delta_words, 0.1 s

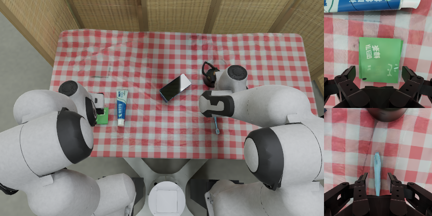R 265 1031 348, 0 100 -2, 100 0 8, 36. L -330 1055 302, 0 100 0, 8 0 -100, 85. Camera 1092, 0 95 30, 100 0 0

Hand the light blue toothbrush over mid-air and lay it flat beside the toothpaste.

R left 1 down 13 away 9 tipaway 1 ccw 1 open 1 L right 31 up 33 near 2 ccw 1
